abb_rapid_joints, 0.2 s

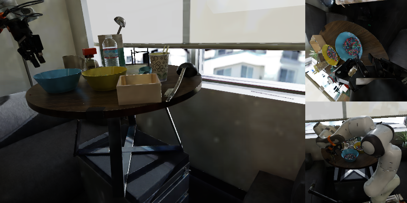R joints 8 -3 29 -117 -22 102 36, 446 219 106, 7 -42 -91, -14 89 -42, 43. Camera 57 -605 216, 77 53 -37, 55 -83 -5
MoveAbsJ [8.4,-2.5,28.6,-116.7,-22.4,102.1,35.8], vmax, fine, tool0;
g_MoveTo 42.7;

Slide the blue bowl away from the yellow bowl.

MoveAbsJ [6.9,-2.5,27.9,-122.7,-23.5,108.6,36.2], vmax, fine, tool0;
g_MoveTo 42.5;
